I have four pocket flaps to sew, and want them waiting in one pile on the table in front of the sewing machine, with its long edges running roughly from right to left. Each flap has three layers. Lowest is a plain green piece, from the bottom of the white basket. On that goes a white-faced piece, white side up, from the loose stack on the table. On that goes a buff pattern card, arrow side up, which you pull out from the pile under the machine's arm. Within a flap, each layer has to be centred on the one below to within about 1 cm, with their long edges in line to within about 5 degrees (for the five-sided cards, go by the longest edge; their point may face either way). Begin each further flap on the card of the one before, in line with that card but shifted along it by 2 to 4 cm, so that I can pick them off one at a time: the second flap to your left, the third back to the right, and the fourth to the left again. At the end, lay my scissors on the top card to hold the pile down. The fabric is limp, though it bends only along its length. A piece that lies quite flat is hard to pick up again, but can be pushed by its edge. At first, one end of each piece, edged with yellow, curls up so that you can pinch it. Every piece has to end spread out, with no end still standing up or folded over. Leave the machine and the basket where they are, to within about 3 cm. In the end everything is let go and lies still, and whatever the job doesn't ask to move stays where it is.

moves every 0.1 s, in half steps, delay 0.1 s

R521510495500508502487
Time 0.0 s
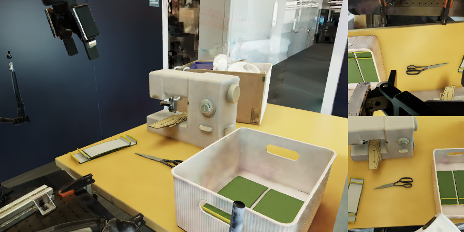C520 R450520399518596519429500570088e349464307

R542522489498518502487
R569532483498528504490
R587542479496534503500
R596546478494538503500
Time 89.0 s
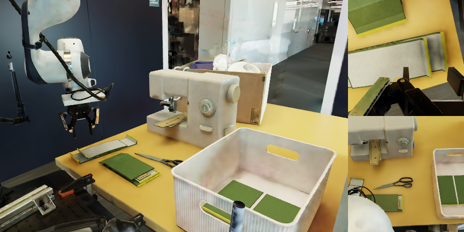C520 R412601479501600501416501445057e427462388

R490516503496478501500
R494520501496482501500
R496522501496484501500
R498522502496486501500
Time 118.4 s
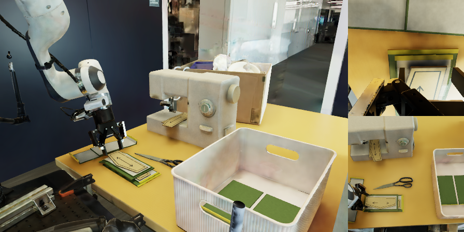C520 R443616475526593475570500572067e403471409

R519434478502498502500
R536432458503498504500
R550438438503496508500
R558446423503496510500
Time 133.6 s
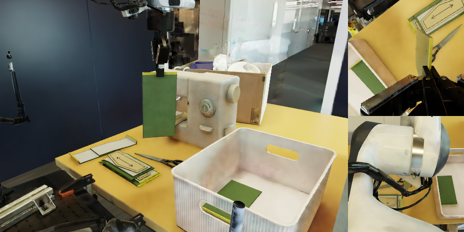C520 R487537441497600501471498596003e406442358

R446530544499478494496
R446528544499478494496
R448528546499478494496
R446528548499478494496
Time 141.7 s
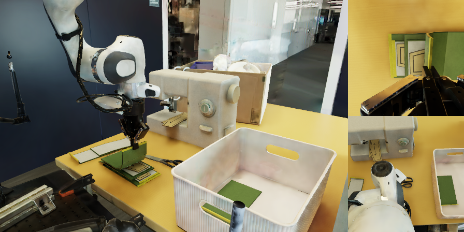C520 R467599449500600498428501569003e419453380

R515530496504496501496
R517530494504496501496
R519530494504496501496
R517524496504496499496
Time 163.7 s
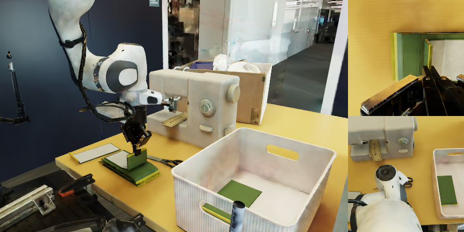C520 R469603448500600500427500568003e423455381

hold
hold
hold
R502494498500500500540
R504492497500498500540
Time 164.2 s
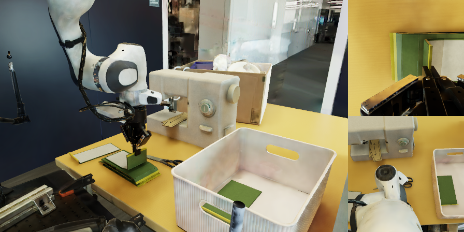C520 R469603448500600500427500568006e423455380

R516470484500498500540
R528448473500498500540
R532446502502496498540
R528450534505492495540
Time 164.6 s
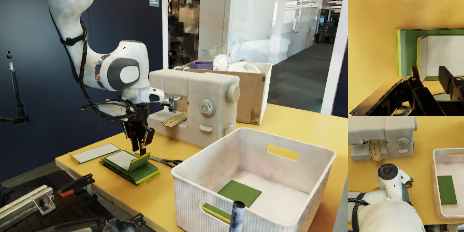C520 R473599447502600501428500569043e422454379

R520462565507488493532
R517474585509486493523
R522484594509486493513
R526492598511488491505
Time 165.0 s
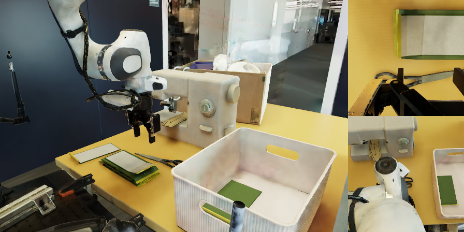C520 R476592457506600507425500566075e421453378

R531502603511488491500
R533510605511488491500
R535512607511488489500
R535516609511490489500
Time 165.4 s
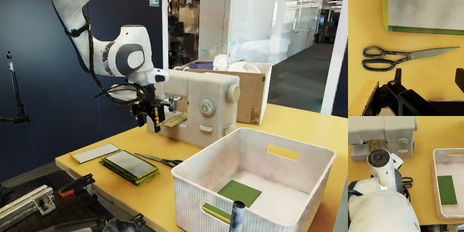C520 R479589470511598514422500562075e423456382

R534518611511490489500
R537518609511492489500
R539520608511492489500
R538522602511492489500
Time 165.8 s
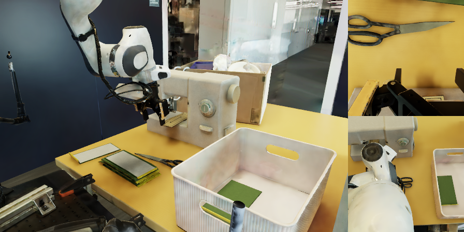C520 R483589485515596522419499559075e426461388

R535522591509494491500
R530522578509494493500
R525522558505496495500
R522520547503496494500
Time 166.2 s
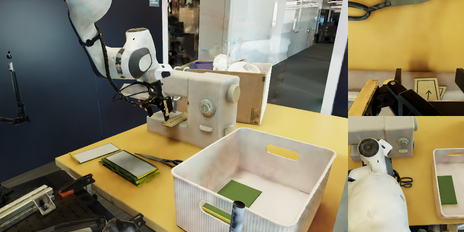C520 R486589496517595527418499557075e428466392

R521520543503496494500
R517518540503496494500
R516518536503496494500
R516518532503496494500
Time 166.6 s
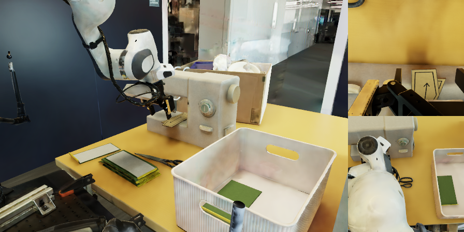C520 R487589500518594530417498556075e429468394

R514518530501496494500
R515520528501496494500
R515520528501496496500
R511520524
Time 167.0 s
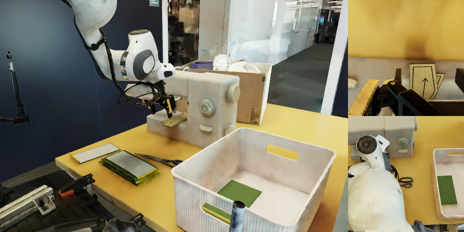C520 R488589503519593531417499555075e430470396

R510520517
R508518513
R507518511
R505518511
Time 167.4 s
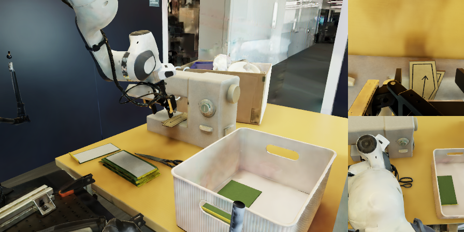C520 R489589504519593532417498555075e430471397

R505518511
R505516509
R505512507
R504506502
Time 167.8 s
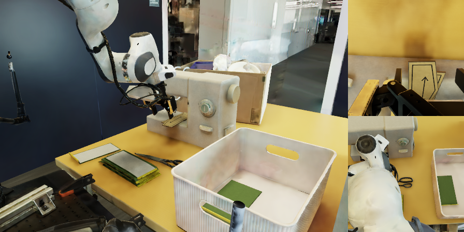C520 R489591505520593531416499555075e430472398

hold
hold
R500496498
R498496498
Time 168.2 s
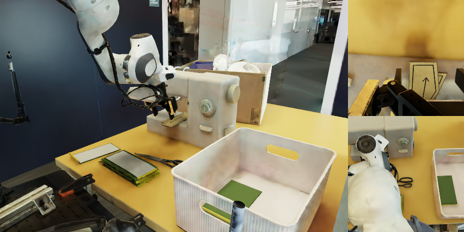C520 R490592506520593531416500554075e430473398

R496498498
R496498498
R496498498
R496498498
R496498498
R496498498
R501516506
R506532513
R506534513
R512540520
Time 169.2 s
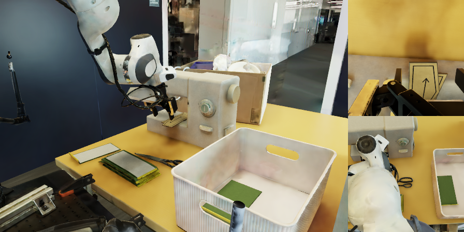C520 R490593506520593531416500554075e430474399

R515540524
R517538526
R517536526
R515528522
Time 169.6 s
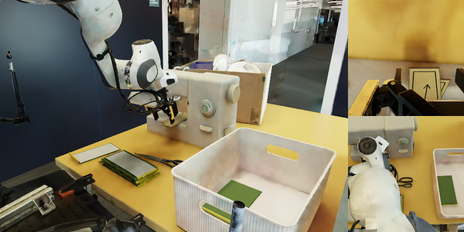C520 R491598507519593531416500554075e432477401

R515524522
R516522520
R516522520
R514524520
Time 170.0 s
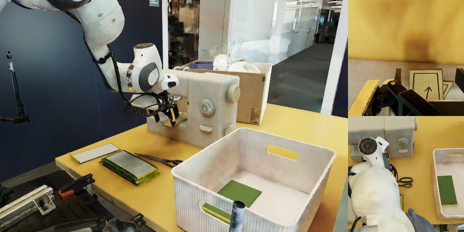C520 R492600509519593531416499554075e433480403

R512522518
R510518515
R508514513
R509510509
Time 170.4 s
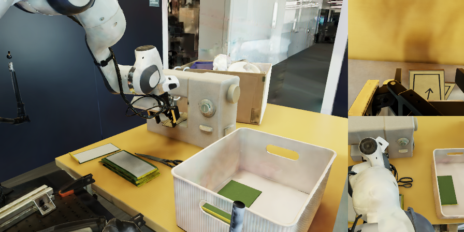C520 R492602510519593531416499554075e433482404

R509508509
R507508507
R505508507
R503508504
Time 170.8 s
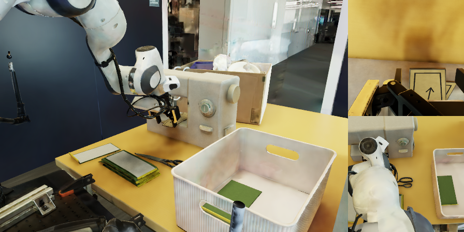C520 R493603511520593532416500554075e433483404

R502504502
hold
hold
hold
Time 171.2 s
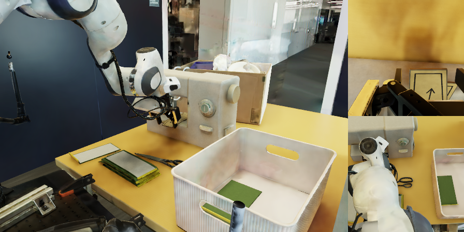C520 R493603512520593532416500554075e434484405

R499498496
R499498496
R499498496
R499500496
R499498496
R498498498
hold
R498498498500500500460
R498498498500500500460
R498498498500500500460
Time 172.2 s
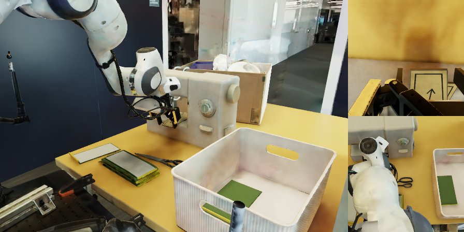C520 R493603511520593531416500554062e434484405

R498498498500500500460
R498498498500500500460
R498498498500500500460
R498498498500500500460
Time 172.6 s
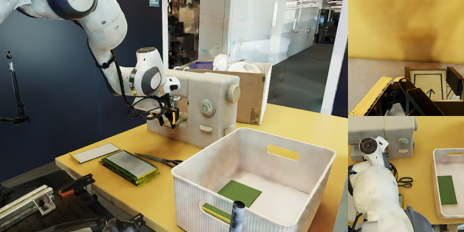C520 R493603511520593531416500554053e433484404

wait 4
R493490489
R486482480
R471482456
R458484434
R453488425
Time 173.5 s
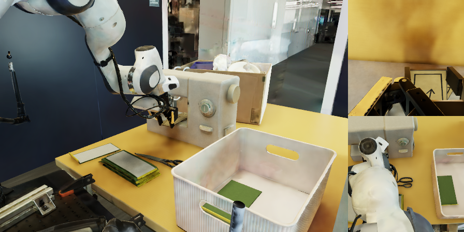C520 R491602508519593531416500554053e432480403

R446490415
R443490412
R441488412
R443488410502496498490
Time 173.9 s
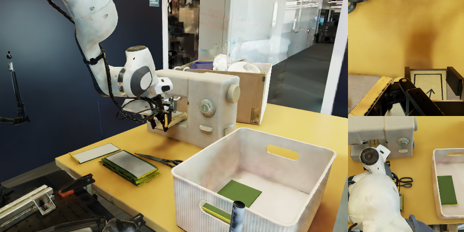C520 R484602496519593530415500553053e429472398

R447488409502488498490
R451488409504482499490
R466490419504466499490
R479490429504456499490
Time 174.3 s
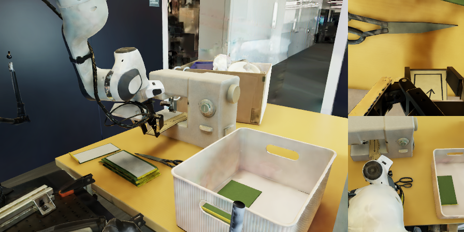C520 R476602482516594531412500547053e429465391

R493490441504448499490
R501490448506444499490
R502492456506444499490
R503494460506444499490
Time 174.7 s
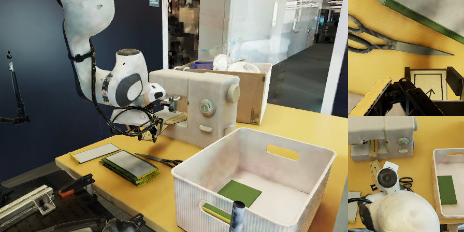C520 R475602471507594534402499522053e437463379

R503496464504444499490
R502498468506442499490
R504500472506444501490
R507500473508444501490
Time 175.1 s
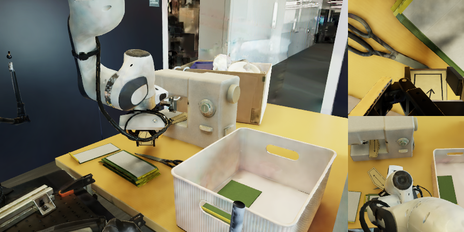C520 R474603462497595532400499493053e445463367

R511498475508444501490
R513496477510444499490
R515494478510446499490
R517494480510446499490
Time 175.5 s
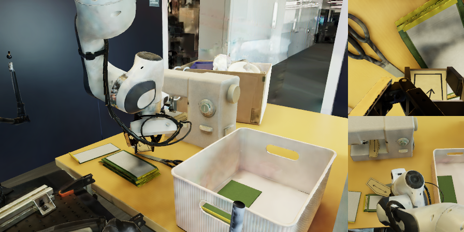C520 R473604453486595529407498464053e450466356

R519492478510446499490
R523490481510448499490
R529492481510448499490
R533492482510448497490
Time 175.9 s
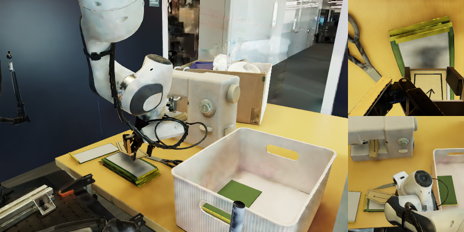C520 R472606444477595523421495439053e454468348

R534506498512462498490
R535514512512478498490
R533520522512488498490
R533520526510494497490
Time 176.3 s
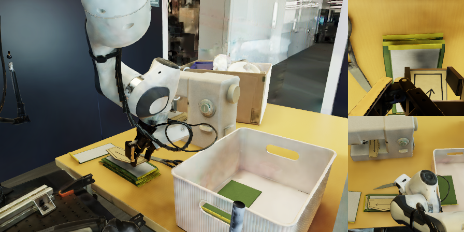C520 R471608440472594520433496426053e456471344

R537520527509498495490
R539512527509500495490
R541510529507500493490
R540510531509502493490
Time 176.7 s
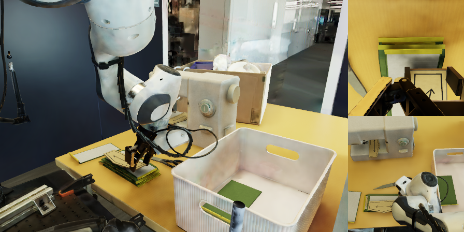C520 R471611439471594520434495425053e458474344

R540512531509502493490
R540514533509502493490
R542510534509504493490
R542506534509504493490
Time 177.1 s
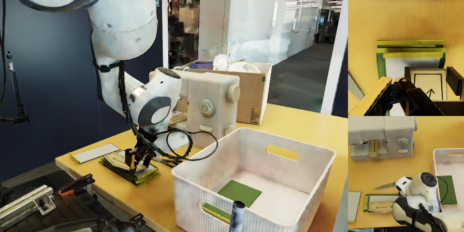C520 R471614439470594519435494424053e459475344

R542500536509504493490
R542498534511504491490
R540498533509504491490
R540498531509504493490
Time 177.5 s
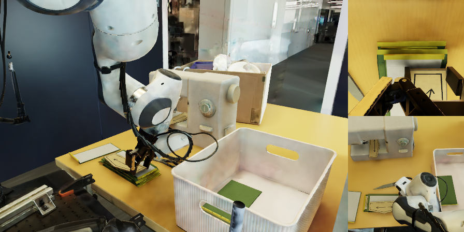C520 R472614440471594520435496424053e460476345

R533498528509504495490
R522500521506504497490
R511502511
R501500504
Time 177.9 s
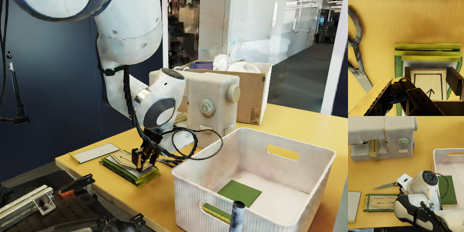C520 R476614443474594524434500425053e461478345

hold
hold
R498496498
R498496498
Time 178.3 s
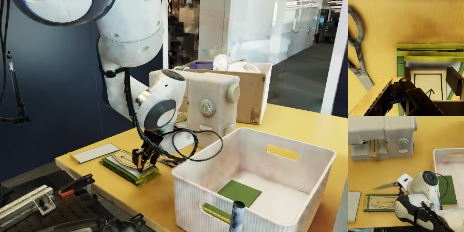C520 R476614443474593524434500425053e461479345

R498496498
R498496498
R498496498
R498496498
R498496498
R499496496498500500514
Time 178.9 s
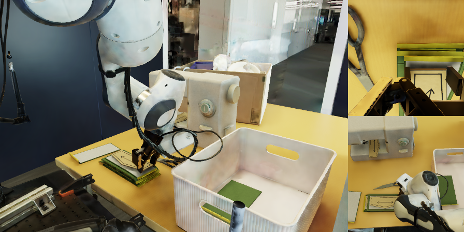C520 R476614443474593524433500425053e461479345

R499496496498500500514
R499494496498500500514
R499492496498500500507
R499468494
